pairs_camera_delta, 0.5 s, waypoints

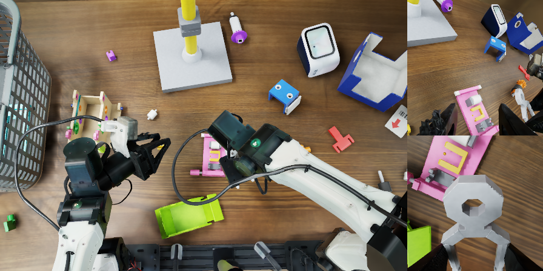R 87 82 817, -6 24 97, 91 -38 15, 48. L -98 12 768, 70 -50 52, 69 28 -66, 34. Camera 903, 0 -29 -96

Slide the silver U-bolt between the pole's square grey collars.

R: position x=-19 y=-54 z=-25 rotation rx=+11.1 ry=-2.2 rz=-22.0 grip=-43 | L: position x=+34 y=-11 z=-12 rotation rx=-9.9 ry=+18.5 rz=+9.2
